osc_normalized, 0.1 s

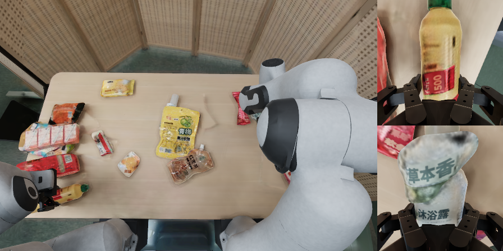R 451 -416 41, -33 -25 -91, 60 -80 0, 63. L 160 488 36, -13 -4 -99, -95 -28 14, 52. Camera 107 -33 903, 37 -2 -93, -2 -100 1

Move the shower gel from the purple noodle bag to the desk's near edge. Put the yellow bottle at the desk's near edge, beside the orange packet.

[0.000, 0.000, 0.086, 0.000, 0.000, 0.000, 0.44, -0.001, 0.000, 0.086, -0.002, 0.006, -0.001, 0.72]
